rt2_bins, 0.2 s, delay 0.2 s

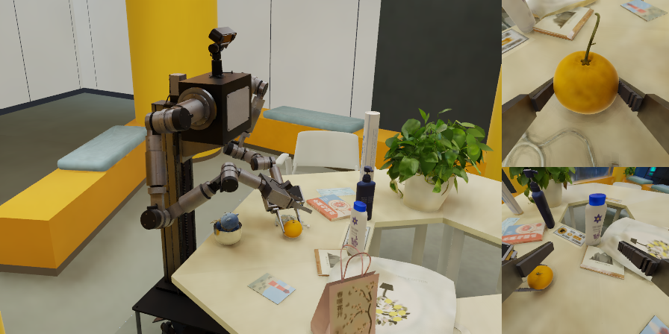R 507 -197 205, 71 50 -50, 58 -82 0, 92. L 431 -65 33, 50 -58 -65, -77 -64 -1, 69. Base. Camera 886 -1638 887, -35 87 -34, 93 37 0

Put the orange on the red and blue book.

0 128 128 128 128 128 128 0 129 128 143 128 127 128 116 128 128 128
